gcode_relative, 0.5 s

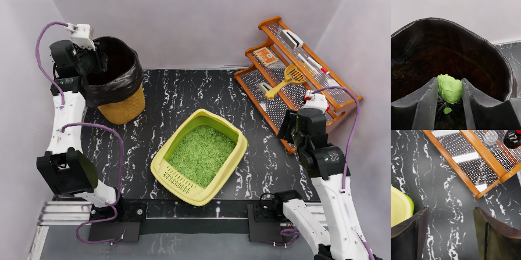R 221 -310 273, 83 -18 -53, -22 -98 0, 55. L 469 348 355, 96 -14 -23, -15 -99 -1, 30. Camera -185 3 956, 50 1 -86, 1 -100 -1

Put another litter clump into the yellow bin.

T1 G91 G1 X0.0 Y0.0 Z0.0 A0.0 B0.0 C0.0 S55.6
T2 G91 G1 X1.1 Y4.4 Z-2.2 A0.1 B0.1 C0.9 S47.6
